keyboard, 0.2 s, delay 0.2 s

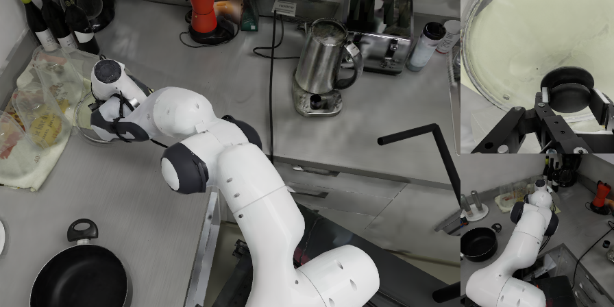R -409 1086 791, -28 90 33, -77 -1 -63, 46. Camera 1142, 0 87 49, 100 0 0

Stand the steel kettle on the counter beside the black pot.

> z21
